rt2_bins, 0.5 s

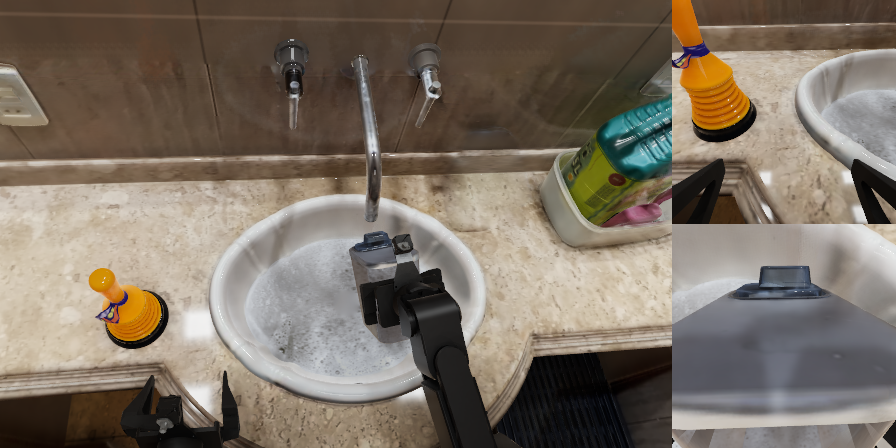R 706 -82 31, 56 9 -82, 18 -98 2, 90. L 558 241 63, 94 2 -35, 2 -100 0, 99. Base. Camera 429 109 794, 46 -12 -88, -6 -99 10

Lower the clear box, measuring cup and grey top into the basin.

0 142 156 83 116 210 131 71 128 128 128 128 128 128 2 128 128 128
